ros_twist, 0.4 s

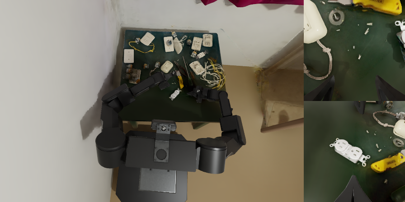R 409 -195 72, 21 80 -57, 98 -16 14, 0. L 478 -15 83, 28 -20 -94, -85 -50 -15, 60. Camera -12 46 1195, 30 1 -96, 7 -100 1

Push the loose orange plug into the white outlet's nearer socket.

right_twist: {linear: {x: 0.000, y: 0.000, z: 0.000}, angular: {x: 0.00, y: 0.00, z: 0.00}}
right_gripper: {position: 0.000}
left_twist: {linear: {x: 0.092, y: 0.103, z: 0.007}, angular: {x: 0.58, y: -0.02, z: -0.33}}
left_gripper: {position: 0.057}
